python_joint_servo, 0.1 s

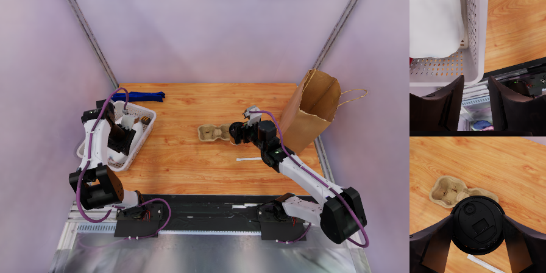R joints 29 63 38 6 0 0, 323 -131 191, 83 45 -33, 48 -88 0, 72. L joints 16 80 73 -75 6 36, 222 372 163, 15 -6 -99, -35 -94 1, 36. Camera -172 12 954, 51 1 -86, 1 -100 -1
right.servo_j([0.500, 1.106, 0.659, 0.106, -0.007, 0.001])
right.gripper.move(0.072)
left.servo_j([0.282, 1.401, 1.279, -1.314, 0.098, 0.629])
left.gripper.move(0.036)

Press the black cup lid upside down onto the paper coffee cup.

right.servo_j([0.494, 1.268, 0.738, 0.183, -0.014, -0.002])
right.gripper.move(0.065)
left.gripper.move(0.037)
